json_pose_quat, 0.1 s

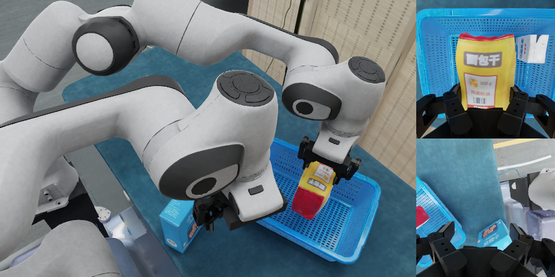R 273 -259 331, 0 -1 -100, -98 21 -1, 85. L 569 -233 204, -1 0 -100, -43 90 0, 62. Camera 60 -496 947, 35 53 -77, 83 -55 0
{"right": {"position": [0.273, -0.259, 0.331], "rotation": [0.000, -0.627, 0.779, -0.003], "gripper": 0.085}, "left": {"position": [0.569, -0.233, 0.204], "rotation": [0.004, 0.220, -0.976, -0.001], "gripper": 0.062}}

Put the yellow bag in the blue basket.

{"left": {"position": [0.569, -0.239, 0.197], "rotation": [0.002, 0.220, -0.976, -0.001], "gripper": 0.022}}
